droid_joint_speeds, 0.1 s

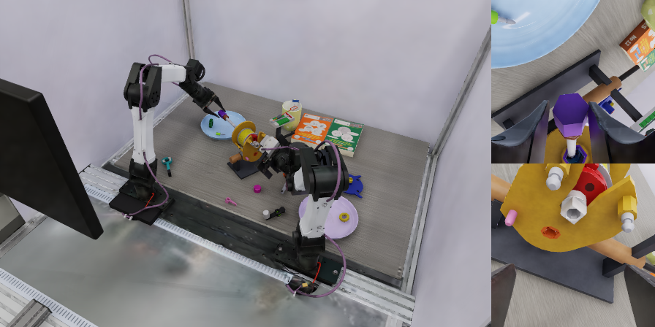R joints 32 84 20 54 -31 -37, 277 -41 133, 42 89 -14, 80 -29 53, 86. L joints 6 108 82 -38 28 -58, 429 241 129, 43 -44 -79, 69 -40 60, 27. Camera -623 -412 1006, 65 33 -69, 45 -89 0

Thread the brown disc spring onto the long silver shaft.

[0.00, 0.00, 0.00, 0.00, 0.00, 0.00, 0.00, 0.00, -0.01, -0.01, 0.00, 0.00, 0.00, 1.00]
